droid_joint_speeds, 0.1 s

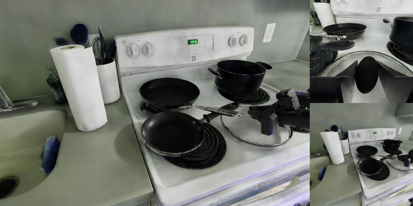R joints 37 80 35 27 16 5, 359 207 67, 90 32 -30, 34 -94 0, 32. Camera 15 682 401, 81 -25 -53, -31 -95 -2

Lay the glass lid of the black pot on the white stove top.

[-0.01, 0.06, -0.02, 0.08, -0.01, 0.00, 0.71]
